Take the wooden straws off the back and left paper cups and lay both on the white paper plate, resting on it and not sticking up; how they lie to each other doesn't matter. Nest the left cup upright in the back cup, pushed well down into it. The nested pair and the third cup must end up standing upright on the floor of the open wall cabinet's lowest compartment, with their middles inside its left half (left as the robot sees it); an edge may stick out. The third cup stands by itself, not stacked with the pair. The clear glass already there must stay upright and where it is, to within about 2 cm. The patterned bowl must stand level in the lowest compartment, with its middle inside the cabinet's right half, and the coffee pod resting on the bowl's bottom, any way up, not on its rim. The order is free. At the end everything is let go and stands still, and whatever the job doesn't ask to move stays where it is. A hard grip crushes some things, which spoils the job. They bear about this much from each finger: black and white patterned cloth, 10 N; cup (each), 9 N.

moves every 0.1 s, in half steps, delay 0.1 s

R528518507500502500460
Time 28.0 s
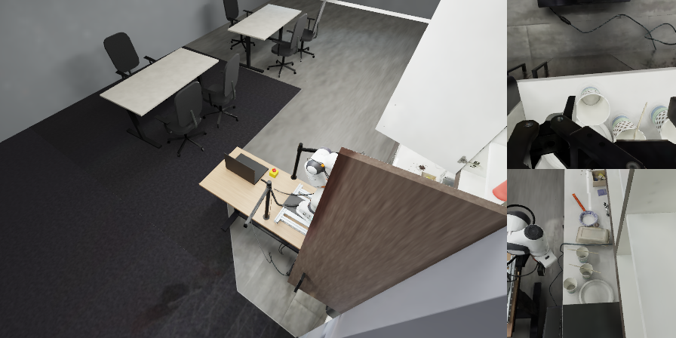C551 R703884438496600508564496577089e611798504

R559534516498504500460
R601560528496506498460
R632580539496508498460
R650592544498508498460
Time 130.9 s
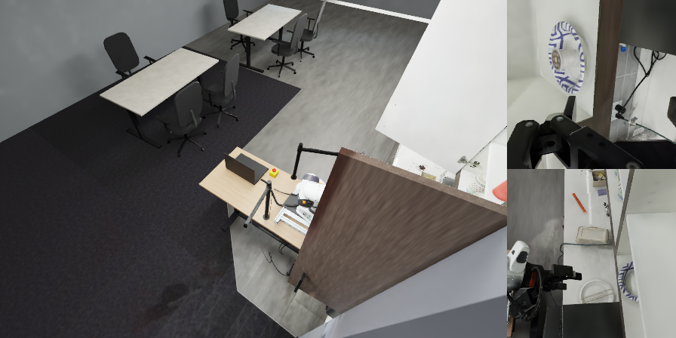C551 R708785362570557457451582530089e588815456

hold
hold
hold
hold
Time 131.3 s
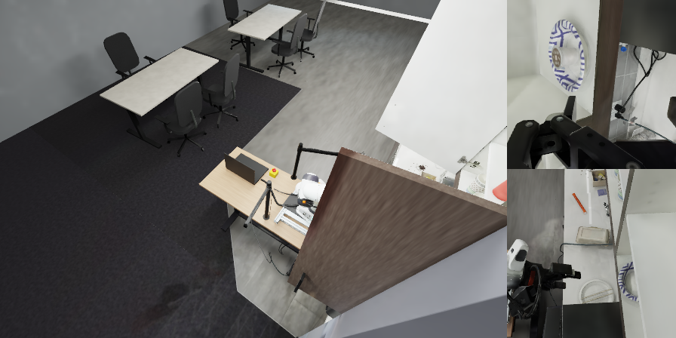C551 R707785362570557457451582529089e588815457

R504498500
R504498500
hold
hold
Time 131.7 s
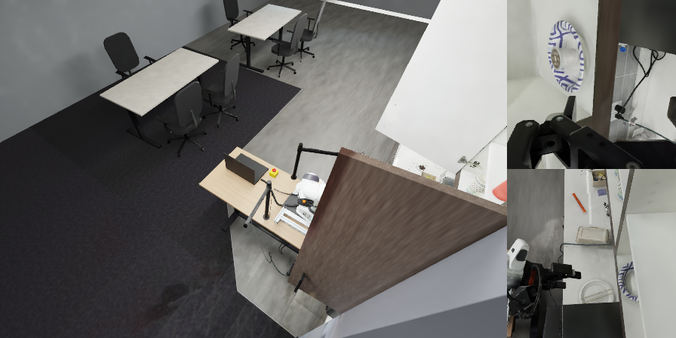C551 R708785362569557457451582530089e588814457

hold
hold
hold
hold
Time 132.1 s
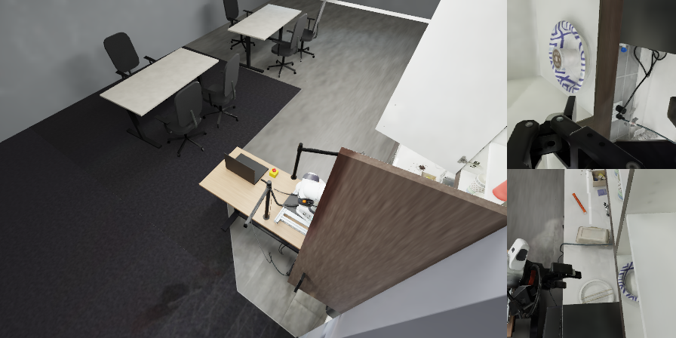C551 R708784362570557456452582530089e588814457

hold
hold
hold
hold
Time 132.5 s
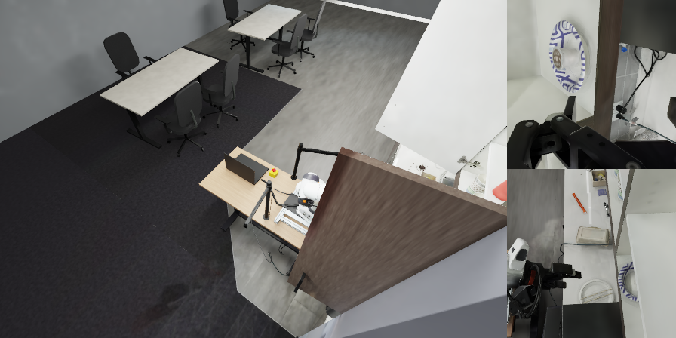C551 R708784362570557456452582530089e588814457

hold
hold
hold
hold
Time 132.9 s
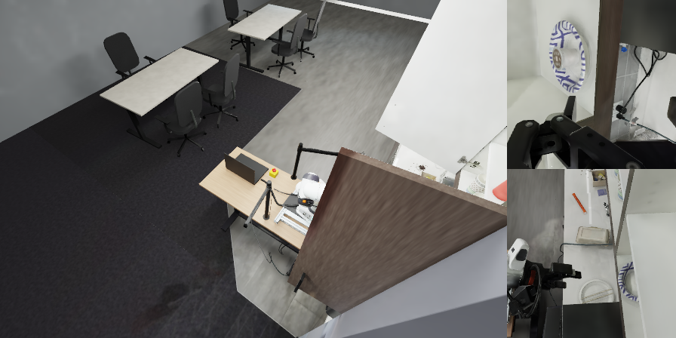C551 R708784362570557456452582530089e588814457

hold
hold
hold
hold
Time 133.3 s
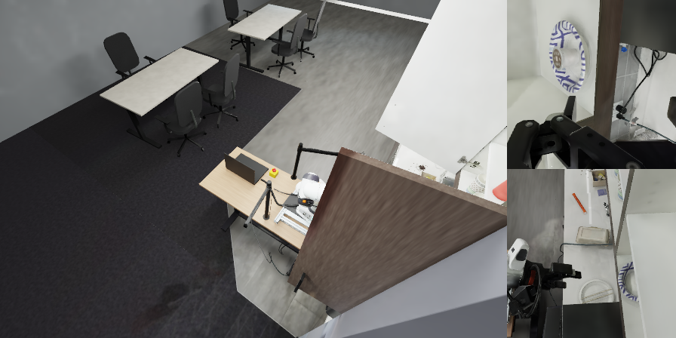C551 R708784362570557456452582530089e588814457

done
